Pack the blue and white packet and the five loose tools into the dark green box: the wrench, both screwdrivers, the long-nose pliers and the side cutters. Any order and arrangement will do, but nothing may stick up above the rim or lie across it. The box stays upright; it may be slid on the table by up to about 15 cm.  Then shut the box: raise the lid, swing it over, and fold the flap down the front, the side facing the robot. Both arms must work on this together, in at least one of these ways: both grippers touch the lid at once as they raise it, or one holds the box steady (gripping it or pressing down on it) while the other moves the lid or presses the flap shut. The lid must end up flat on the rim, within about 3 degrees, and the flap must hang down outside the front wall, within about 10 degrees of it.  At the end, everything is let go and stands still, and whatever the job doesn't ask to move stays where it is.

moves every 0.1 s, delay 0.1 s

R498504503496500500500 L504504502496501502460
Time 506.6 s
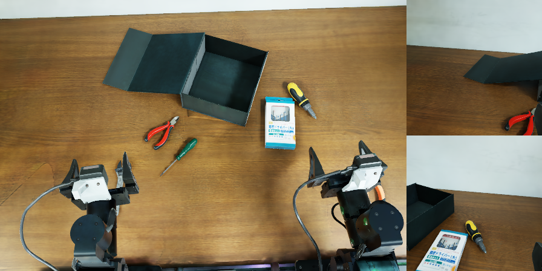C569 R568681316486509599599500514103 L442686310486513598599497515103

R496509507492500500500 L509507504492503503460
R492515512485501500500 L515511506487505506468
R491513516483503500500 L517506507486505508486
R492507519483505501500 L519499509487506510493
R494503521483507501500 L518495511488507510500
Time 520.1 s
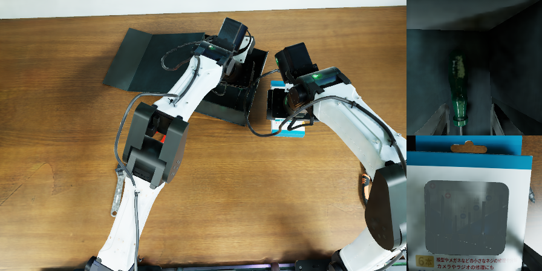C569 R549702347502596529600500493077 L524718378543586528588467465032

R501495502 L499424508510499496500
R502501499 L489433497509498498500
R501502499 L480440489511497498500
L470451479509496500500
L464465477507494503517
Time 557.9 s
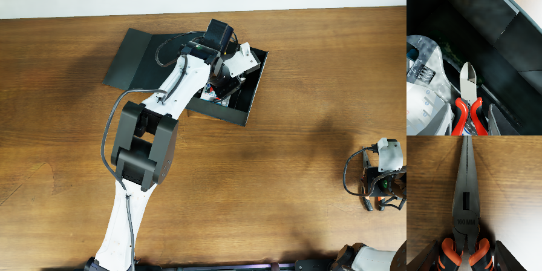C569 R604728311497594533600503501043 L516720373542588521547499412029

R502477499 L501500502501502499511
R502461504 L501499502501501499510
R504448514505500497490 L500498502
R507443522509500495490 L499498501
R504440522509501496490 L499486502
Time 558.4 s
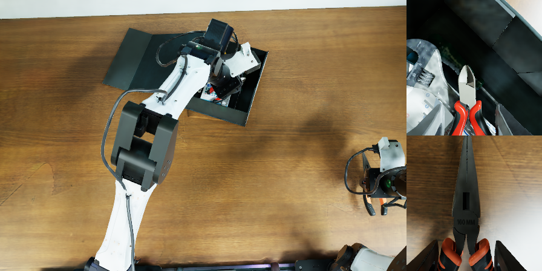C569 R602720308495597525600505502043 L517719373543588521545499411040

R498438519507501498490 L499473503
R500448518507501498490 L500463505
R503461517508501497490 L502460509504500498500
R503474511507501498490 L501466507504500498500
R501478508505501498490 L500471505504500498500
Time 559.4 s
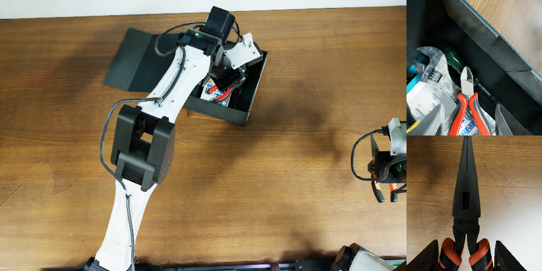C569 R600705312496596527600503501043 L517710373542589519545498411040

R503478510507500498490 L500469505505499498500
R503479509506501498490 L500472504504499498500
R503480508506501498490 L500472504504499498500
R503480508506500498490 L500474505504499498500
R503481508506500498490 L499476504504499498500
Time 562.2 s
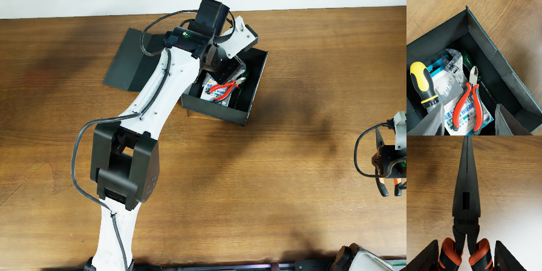C569 R601699314498595532600501501043 L512693371543584533564498423040

L470502495496471495500
L471498495497471494500
L471497496498472493500
L471498496499472492500
L471499496499472492500
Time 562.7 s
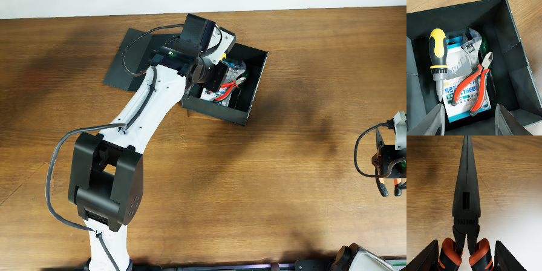C569 R601699314498595532600501501043 L504693367537582544585490448040

L471500495498472491500
L471500495499472491500
L470500495499472490500
L470500494500472490500
L470500494500473489500
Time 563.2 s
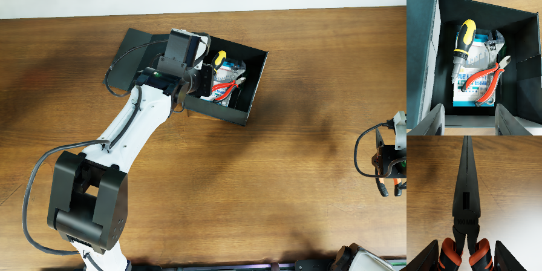C569 R601699314498595532600502501043 L495692364531578555595478477040

L471501494500473489500
L470501495500474488500
L471502495501474487500
L470502494501474487500
L471502493501475487500
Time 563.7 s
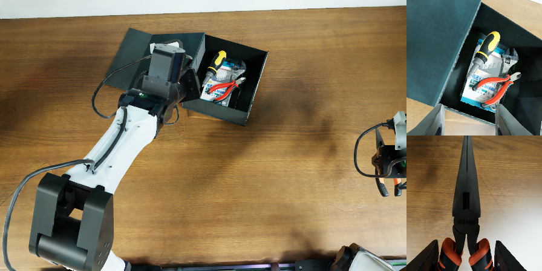C569 R601699314498595532600502501043 L486691360525572565593463506040

L471501493502475486500
L470501494503476485500
L470502493502476485500
L470503493502477484500
L472504493503477484500
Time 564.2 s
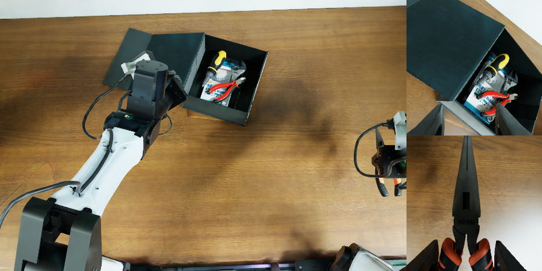C569 R601699314498595532600502501043 L477690357519564574578445528040

L472506493503478483500
L475513495503478483500
L477518497503479483500
L481529499502479482500
L482536501502480482500
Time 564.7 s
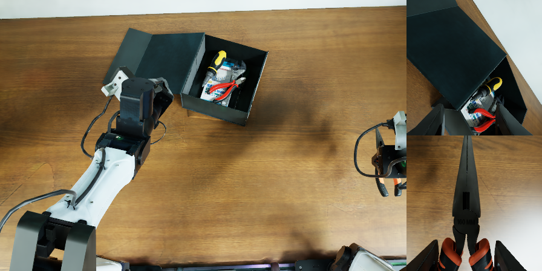C569 R601699314498595532600502501043 L470691356514555582557428539040

L483546503501480481500
L484556502498481482500
L484557501498482482500
L485552500499483483500
L486544498498486487500
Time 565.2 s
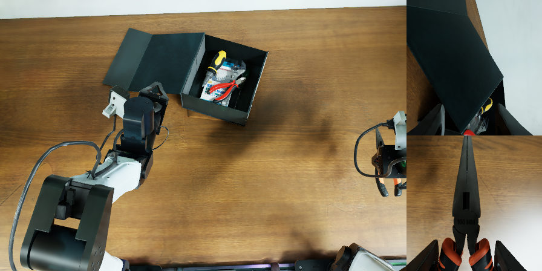C569 R601699314498595532600502501043 L467702359508542591525411539040

L487539497497488489500
L488533498498490491500
L489531498498491492500
L489530497497492493500
L489527497497493495500
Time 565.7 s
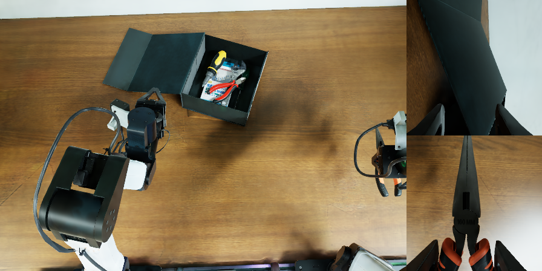C569 R601699314498595532600502501043 L466711360504538592506408538040

L490523496497494497500
L490522496498494498500
L490522496498494497500
L490525496497494497500
L490524495497495498500
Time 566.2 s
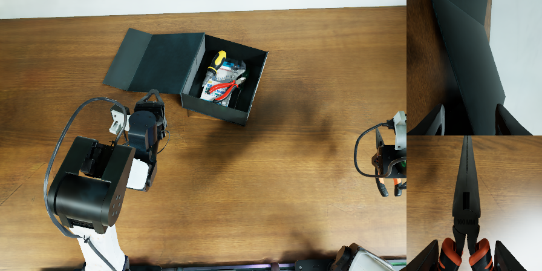C569 R601699314498595532600502501043 L465714361503535593498407535040

L491521495497496499500
L491518495497497501500
L491516495496497501500
L492515495496497502500
L492515495496497502500
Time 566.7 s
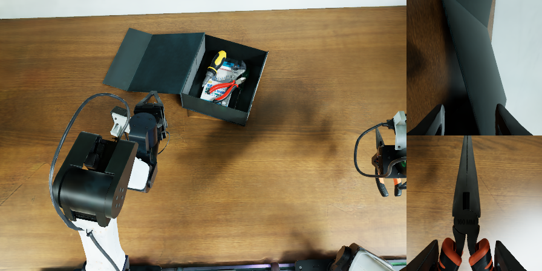C569 R601699314498595532600502501043 L465716361502535594495406535040

L492515495496497502500
L493514495497498502500
L495509497
L498503499
hold
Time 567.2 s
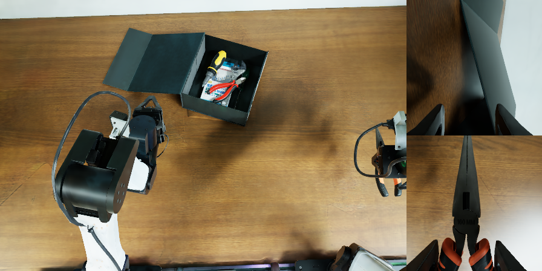C569 R601699314498595532600502501043 L463720359500538592495408538040

hold
hold
hold
hold
hold
R490499508501503501490
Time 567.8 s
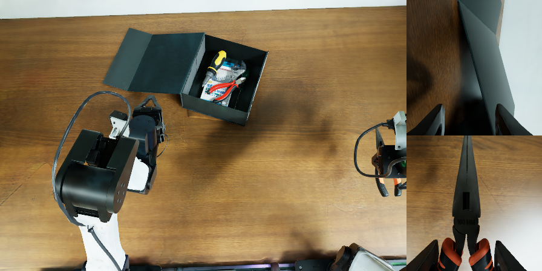C569 R601699314498595532600502501043 L463720359499538593496407538040

R480499515501506501490
R471498523502509502490
R470498526502513501490
R471497527502515501490
R471497527502517501490
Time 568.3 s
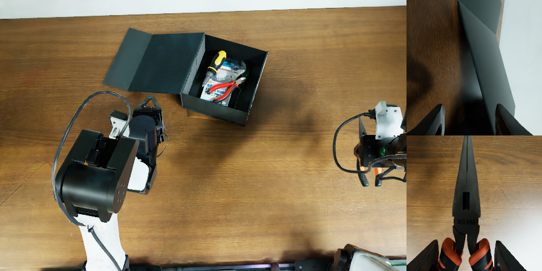C569 R590699321497595532600504498043 L463720359499538593496407538040

R472497528503518501490
R472497528503518501490
R484497519502515501490
R483497520503515501490
R479496523504514500490
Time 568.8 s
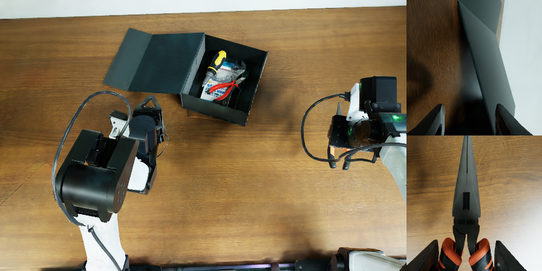C569 R577699329499595533598506483043 L463720359499538593496407538040

R470496529504514500490
R482497521503512500490
R483497521504513500490
R479496523504514500490
R470495529504514500490
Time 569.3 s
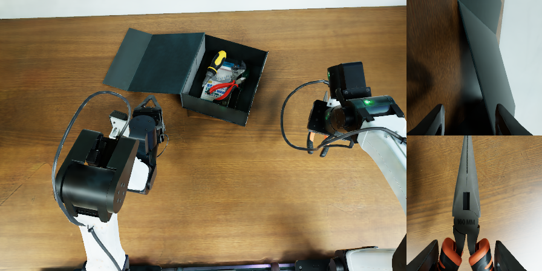C569 R567699337502594534596508472043 L463720359499538593496407538040

R480496521504511500490
R482497520504512500490
R479497522504513500490
R471497527504514500490
R481499517502511500490
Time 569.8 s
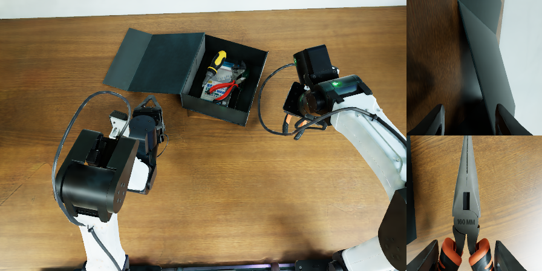C569 R554698347504593537591511461043 L463720359499538593496407538040

R482498517503512500490
R479497521503512499490
R470496527504513500490
R480499518503510499490
R482499518504511499490
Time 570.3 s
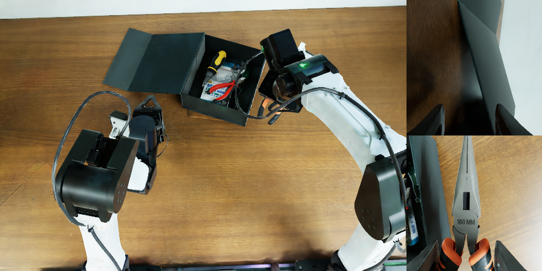C569 R543697355506593537586514451043 L463720359499538593496407538040

R480497520504512499490
R471497527505513500490
R479499518504510500490
R480500518504510500490
R479498521504511499490
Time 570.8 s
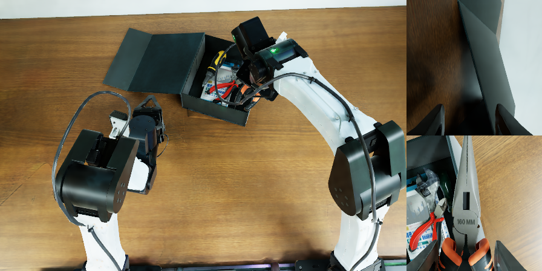C569 R532697362508592539580517443043 L463720359499538593496407538040

R471497528505513499490
R479500518504510499490
R482512515501510498490
R485520515498510496490
R485522518498509496490
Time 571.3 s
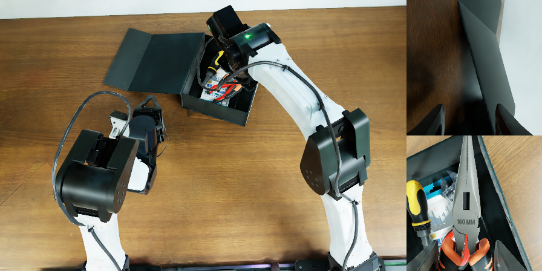C569 R522698370511592537572518433043 L463720359499538593496407538040

R490534510496507494490
R497538505495505494490
R501527503497504494490
R503523504499502495490
R502519505501501496490
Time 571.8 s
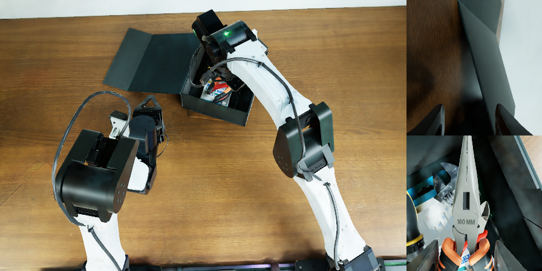C569 R518711373517594528568509427043 L463720359499538593496407538040

R502513505502501497490
R504511502501501496490
R505511500500501496490
R506511500500501495490
R506511499500501495515
R506510499500501495515
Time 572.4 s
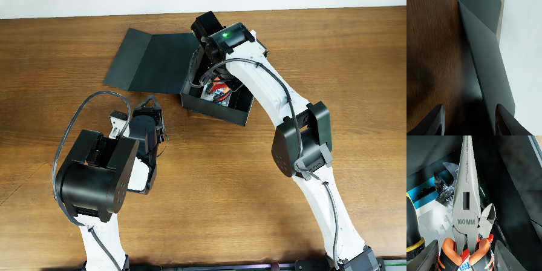C569 R517712374517594529568511427043 L463720359499538593496407538040

R505508498499500496513
R503505498499500497500
R502493498
R501481499500499499500
R499461503505499502500
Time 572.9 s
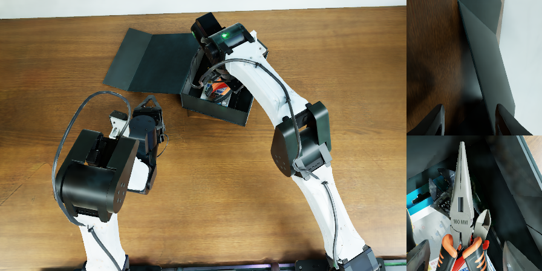C569 R519712374520593529567508427056 L463720359499538593496407538040

R498446506510498504500
R505449504510492503500
R513447504510486502500
R521456502505481499480
R528472501499478495480
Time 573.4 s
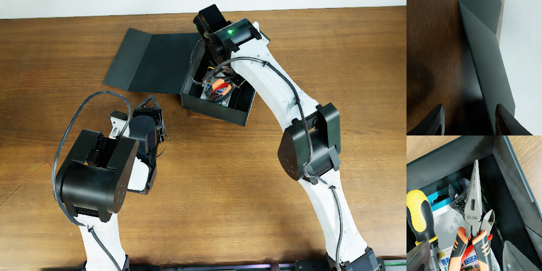C569 R519703376516591537572515432051 L463720359499538593496407538040

R531489501495476493490
R526497500493476493500
R517493498495479496500
R510486499497481498500
R508484499498484499500
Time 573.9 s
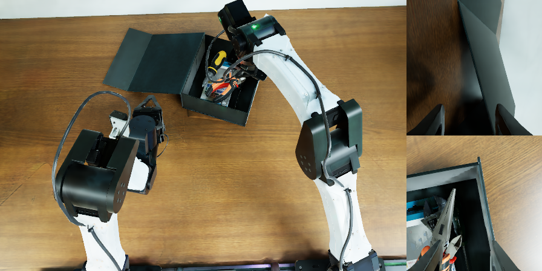C569 R531704377517592534586503449036 L463720359499538593496407538040

R508482500499486500500
R509482500500487501500
R508482500501489501500
R507481499500490501500
R507481499500490501500
